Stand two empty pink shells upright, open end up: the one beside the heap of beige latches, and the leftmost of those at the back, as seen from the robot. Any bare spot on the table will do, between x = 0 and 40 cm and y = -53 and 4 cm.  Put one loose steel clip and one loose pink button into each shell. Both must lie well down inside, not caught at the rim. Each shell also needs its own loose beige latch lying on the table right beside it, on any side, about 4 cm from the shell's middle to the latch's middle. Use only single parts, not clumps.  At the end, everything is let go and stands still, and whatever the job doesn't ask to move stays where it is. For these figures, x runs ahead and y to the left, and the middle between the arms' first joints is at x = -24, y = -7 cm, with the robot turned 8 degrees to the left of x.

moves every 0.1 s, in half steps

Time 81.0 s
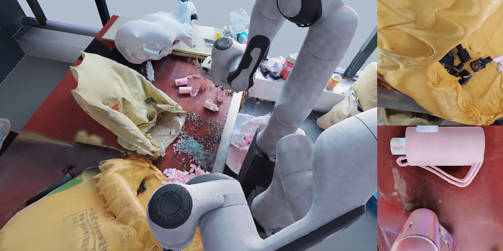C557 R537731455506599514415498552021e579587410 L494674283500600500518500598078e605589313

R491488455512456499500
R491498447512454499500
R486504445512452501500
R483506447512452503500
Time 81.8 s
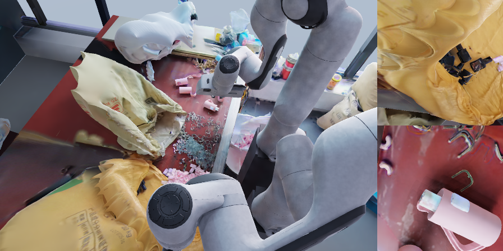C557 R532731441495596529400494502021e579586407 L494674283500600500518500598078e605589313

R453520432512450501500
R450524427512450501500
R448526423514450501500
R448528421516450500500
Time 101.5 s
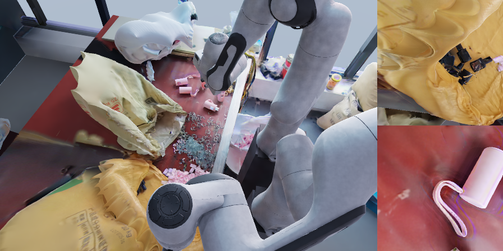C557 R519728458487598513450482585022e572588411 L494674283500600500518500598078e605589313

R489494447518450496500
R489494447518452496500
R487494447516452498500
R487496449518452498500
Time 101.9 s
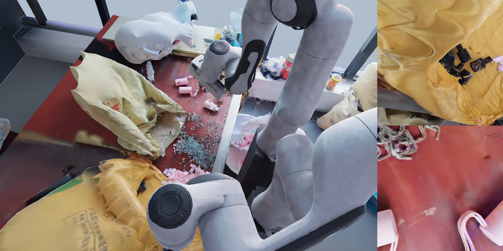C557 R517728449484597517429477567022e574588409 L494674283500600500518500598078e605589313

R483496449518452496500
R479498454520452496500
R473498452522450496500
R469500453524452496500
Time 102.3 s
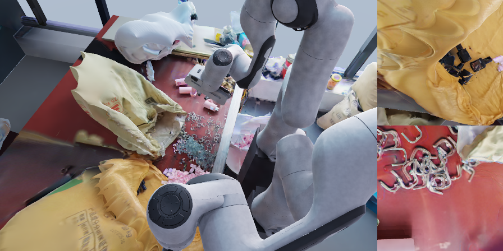C557 R515727438480596519414474543022e573588408 L494674283500600500518500598078e605589313

R467502451524452498500
R463502449526452497500
R461502448528452497500
R459502448528452497500
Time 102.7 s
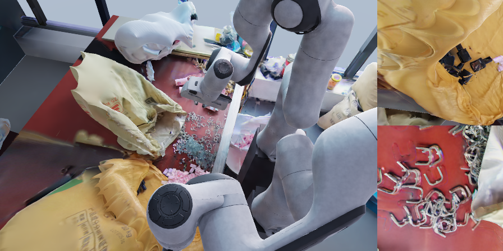C557 R513728428477595520406473520022e571588406 L494674283500600500518500598078e605589313

R458502444528452499500
R458500444528450501500
R454502442528450501500
R450502439528450501500
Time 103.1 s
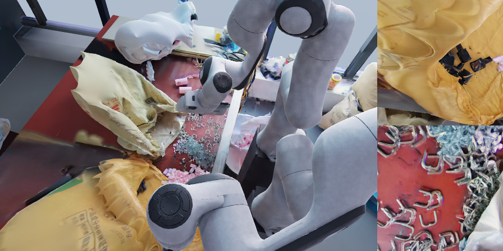C557 R508728414472594522404474488022e570588401 L494674283500600500518500598078e605589313

R445504437526450501500
R441508436526448501500
R452508461522462502500
R450512461522462502500
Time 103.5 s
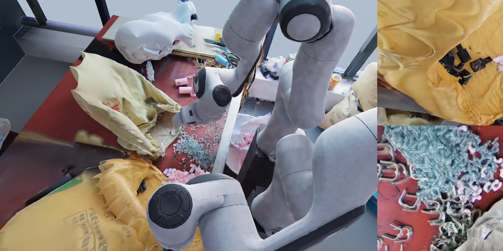C557 R503728402467592522410476465022e568588397 L494674283500600500518500598078e605589313

R447516455524458500500
R452516467520466500500
R447520457520464500500
R443522449522460500500
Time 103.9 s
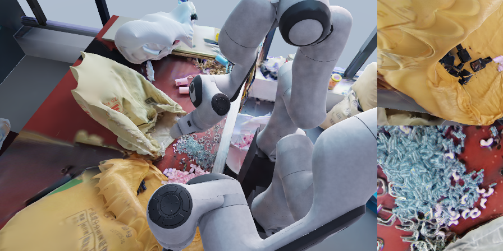C557 R499729393463591521418479447022e565588394 L494674283500600500518500598078e605589313

R448522461520466500500
R443524451520464502500
R438526446520462500500
R441526456518468500500
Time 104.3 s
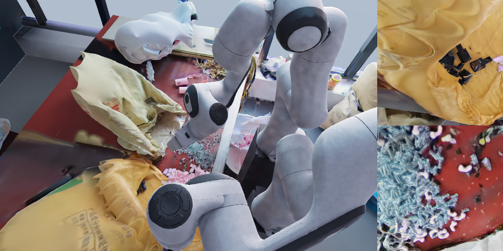C557 R494730384460589520429483431022e561590391 L494674283500600500518500598078e605589313

R437528448518466500500
R432532442520464500500
R437530448518468500500
R432534442518466502500
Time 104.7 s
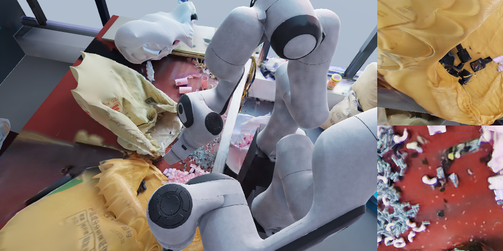C557 R488732375457589517443488419022e557592388 L494674283500600500518500598078e605589313

R434534444518468502500
R434534446518468502500
R446530463514478501500
R449528469514482501500
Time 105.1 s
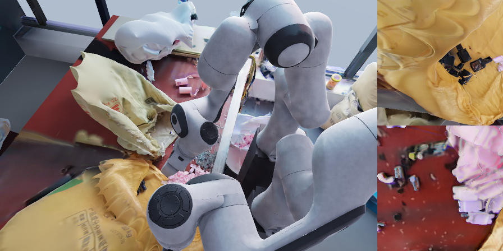C557 R483734367455588515456492411022e552595384 L494674283500600500518500598078e605589313

R453526477512484501500
R455524476512486503500
R458522478512488503500
R462522482510490503500
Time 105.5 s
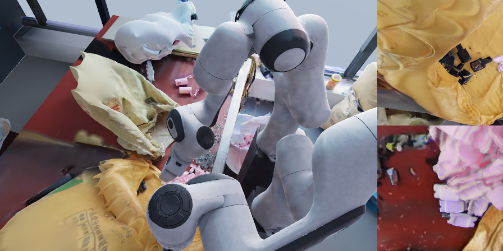C557 R480735363455588514463495407022e549597383 L494674283500600500518500598078e605589313

R464522483510490503500
R465520487510492503500
R465520487510492503500
R465520487510492503500
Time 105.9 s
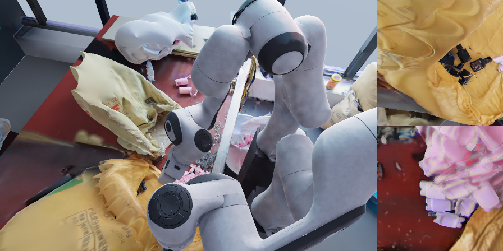C557 R478736360454588513468497405022e548598382 L494674283500600500518500598078e605589313

R469520491508494503500
R474518497508498503500
R476518500506500503500
R476516502506500503500
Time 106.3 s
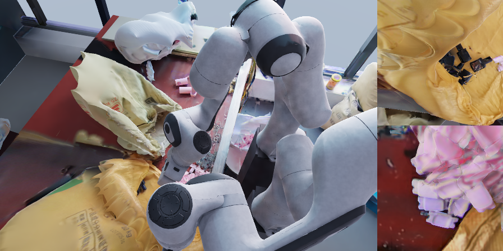C557 R477736359454588512470498405022e547599381 L494674283500600500518500598078e605589313

R478514502506500503500
R478514502506500503500
R480514502506500503500
R486512503
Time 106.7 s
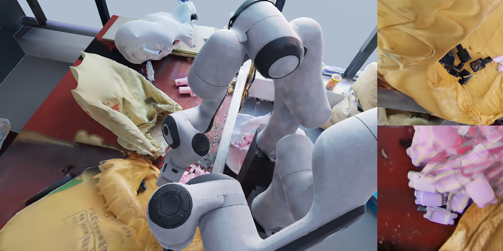C557 R475738359453587514470499405022e546600380 L494674283500600500518500598078e605589313

R492508503
R496502502
R500498502
R500494502
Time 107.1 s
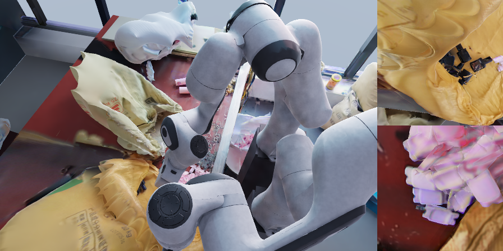C557 R474739359453587515470500405022e544601379 L494674283500600500518500598078e605589313

R502494502
R502494500
R504494500
R504494500
R504494500
R504494500
R504496500
R504496500
R504498502
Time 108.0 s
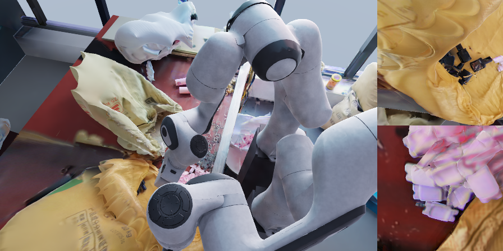C557 R474738359452587515470500405022e545601379 L494674283500600500518500598078e605589313

R506498501
R506500501
R504500502
hold
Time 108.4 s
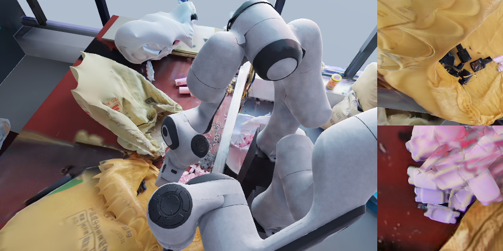C557 R474738359453587515470500405022e545600379 L494674283500600500518500598078e605589313

hold
hold
hold
R500512498500492500478
R502524496500486500478
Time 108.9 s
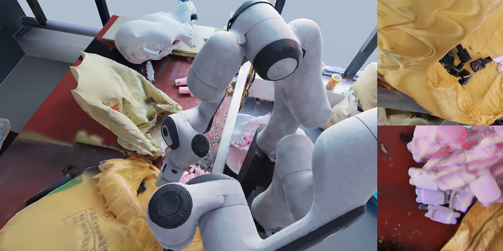C557 R475738359452586515471500404004e545600379 L494674283500600500518500598078e605589313

R502530496500484500493
R499536494498484498500
R495536494498486498500
R491538495498490496500
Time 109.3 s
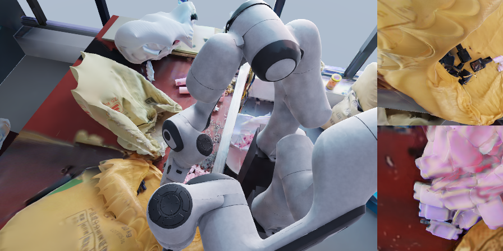C557 R477740359450586512478501402000e544601379 L494674283500600500518500598078e605589313

R487538495498492496500
R485538495498494496500
R485538495498494498500
R485532495
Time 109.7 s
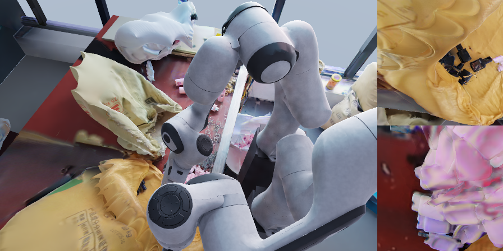C557 R477743359450586510481501402000e542603379 L494674283500600500518500598078e605589313

R485526495
R486520497
R486518497
R486518497
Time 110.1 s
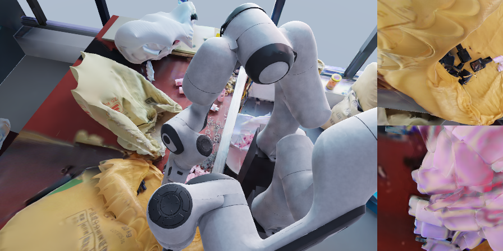C557 R477744359450586510482500402000e541604379 L494674283500600500518500598078e605589313

R486518497
R488516499
R492514499
R496508498
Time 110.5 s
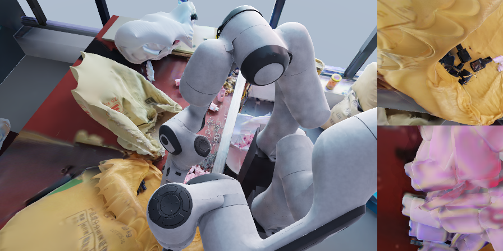C557 R475746359451587509482500402000e539605380 L494674283500600500518500598078e605589313

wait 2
R502496500
R502496502
R502496502
R502496502
R502496502
R502496502
R502496502
R502496502
R502500502
R504502504
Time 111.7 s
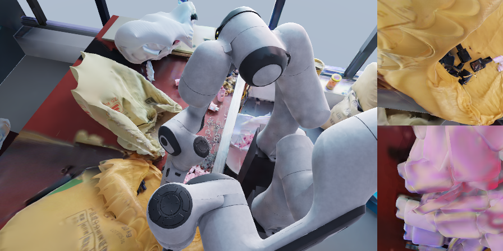C557 R475747358451587509482500402000e538606380 L494674283500600500518500598078e605589313

R504506504
R502510504
R502510502
R502510502
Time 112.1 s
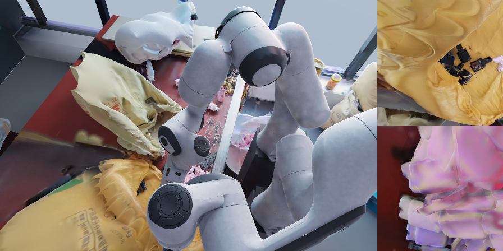C557 R475747359450586508482500402000e538606380 L494674283500600500518500598078e605589313

R504510500
R504510500
R504510500
R502508502
R505508508
R507506513500504498500
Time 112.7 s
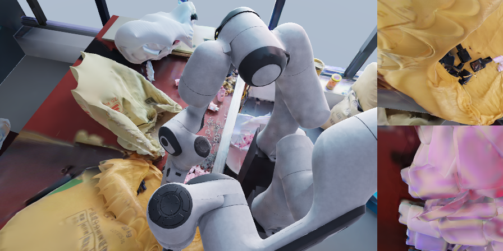C557 R475747359451586509482500402000e538606380 L494674283500600500518500598078e605589313

R510504517500506498500
R512502521500508498500
R515502525500510498500
R519502528502514500500
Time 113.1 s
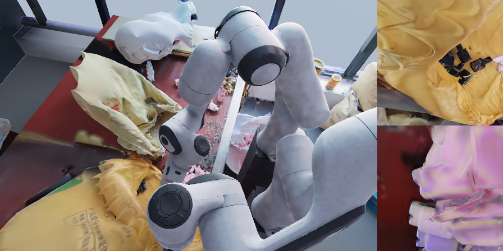C557 R475748360451587509479499402000e538606381 L494674283500600500518500598078e605589313

R521502530502518500500
R523502532502520498500
R523502532502524498500
R523502534502528496500
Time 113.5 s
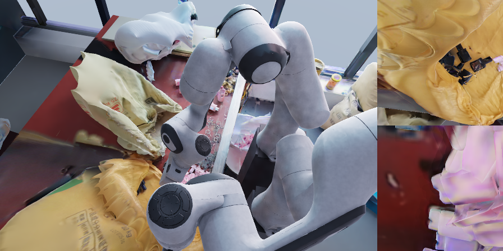C557 R476747363451586513472498404000e539605381 L494674283500600500518500598078e605589313

R525502534502532496500
R526502536502534496500
R526502536504536496500
R526502536504538496500
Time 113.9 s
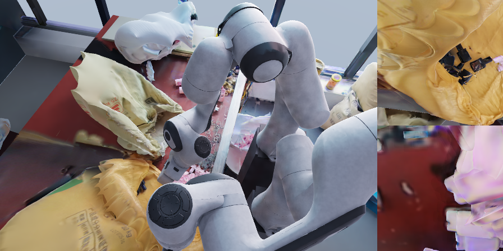C557 R478747366453586519459497409000e539604382 L494674283500600500518500598078e605589313

R527502533504540496500
R527502533504540496500
R527502531504542496500
R529502531504544496500
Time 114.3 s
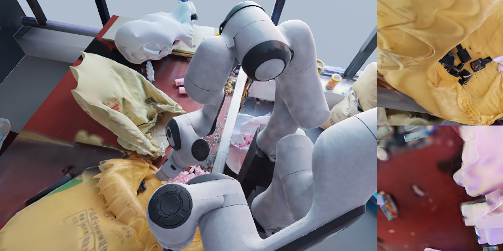C557 R479748370459586528439497421000e540603382 L494674283500600500518500598078e605589313

R524502524504532496500
R522502518506520495500
R519502512504510496500
R517502508504506496500
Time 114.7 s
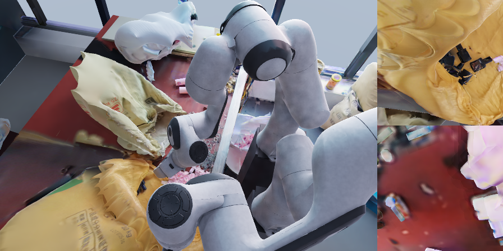C557 R480748372461586533432497427000e541603382 L494674283500600500518500598078e605589313

R515502507504504496500
R515500507504504496500
R515488505504502496500
R514474501
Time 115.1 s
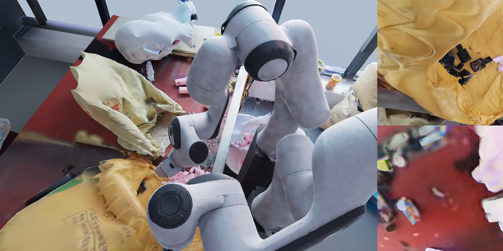C557 R482747373464586535430499428000e542602381 L494674283500600500518500598078e605589313

R523468492500488496500
R528462483500478498500
R526460477498466498500
R521458472496456498500
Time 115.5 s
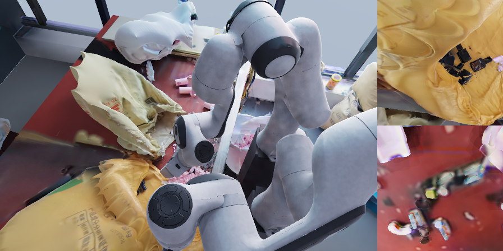C557 R487746372464587533436503423000e545600381 L494674283500600500518500598078e605589313

R508462475494448499500
R496466482494444499500
R487472489494442497500
R479476494493442495500
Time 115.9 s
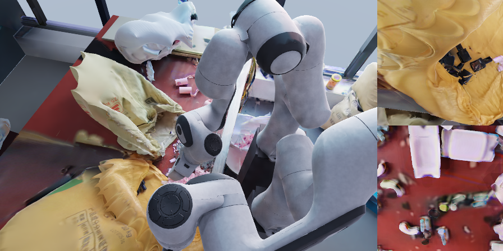C557 R490743369458588523458503409000e547598382 L494674283500600500518500598078e605589313

R472478499493442495500
R466478499493442495500
R460480500493442495500
R460484498493442495500
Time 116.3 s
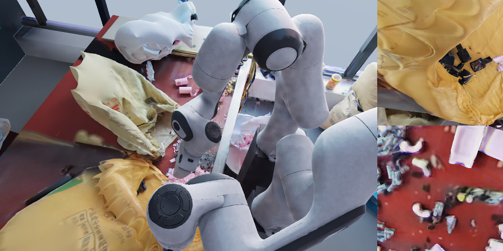C557 R488741370456589510484503401000e547598385 L494674283500600500518500598078e605589313

R459488496493442495500
R459494496493444493500
R466498497495458492500
R464500498495460492500
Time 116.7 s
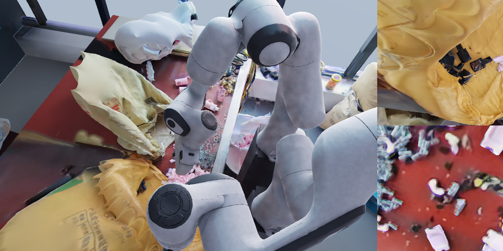C557 R485740370457590499508502400000e545599390 L494674283500600500518500598078e605589313

R466500497495456492500
R468500497495462494500e469524553
R472500501496474496500e475520547
R476502504496484496500
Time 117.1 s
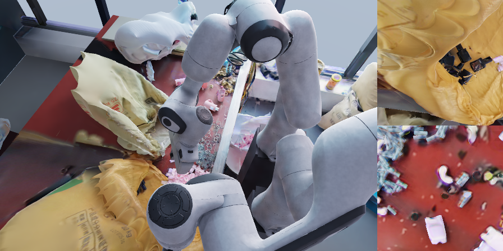C557 R483740370459591492522501402000e542601394 L494674283500600500518500598078e605589313

R482500502496490496500
R484498498496490496500
R483496496498492498500
R484496500498494498500
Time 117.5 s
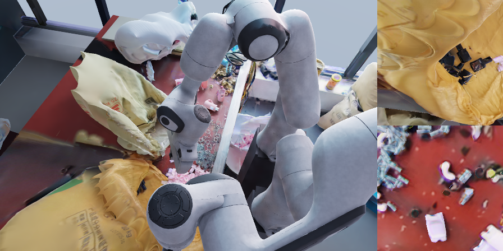C557 R482740369461591490525500403000e541602396 L494674283500600500518500598078e605589313

R488500503
R494502503
hold
hold
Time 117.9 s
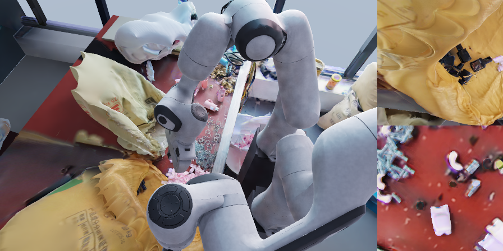C557 R481740370461592489526499403000e540603396 L494674283500600500518500598078e605589313

hold
hold
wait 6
R508510501500492502526
R512522503500486502526
